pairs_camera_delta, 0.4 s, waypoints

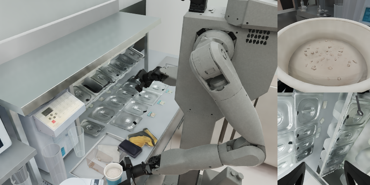R -5 -74 1487, -56 17 81, -67 -68 -32, 58. L -115 424 1135, -95 32 -3, -21 -55 81, 88. Camera 1061, 0 -83 -56

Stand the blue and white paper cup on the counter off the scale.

R: grip=+2 | L: position x=+21 y=-6 z=+1 rotation rx=-0.2 ry=-0.2 rz=+0.5 grip=+2
